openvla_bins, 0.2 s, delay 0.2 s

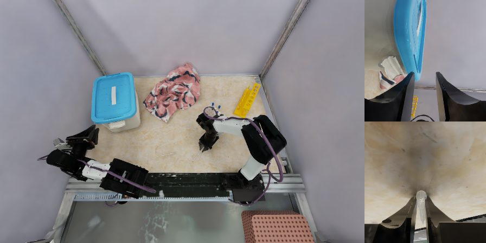R 119 158 877, -3 55 84, 73 58 -35, 10. L -425 37 733, -4 -84 55, -3 -54 -84, 28. Camera 859, -3 -48 -87

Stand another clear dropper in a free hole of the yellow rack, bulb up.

144 105 119 153 126 111 0 128 128 128 128 128 128 82
